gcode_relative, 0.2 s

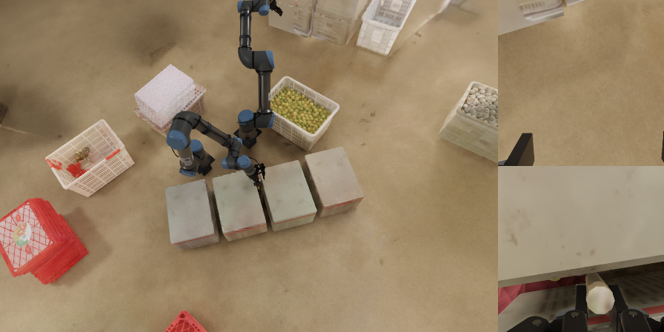R 428 37 238, 17 20 -96, 89 -45 7, 17. L -530 865 610, -9 49 -87, 99 15 -1, 87. Camera 1175 -363 2165, -41 19 -89, 54 84 -7

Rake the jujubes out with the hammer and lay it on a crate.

T1 G91 G1 X-8.8 Y3.0 Z-0.6 A0.0 B0.0 C0.0 S0.2
T2 G91 G1 X0.0 Y0.0 Z0.0 A0.0 B0.0 C0.0 S87.5
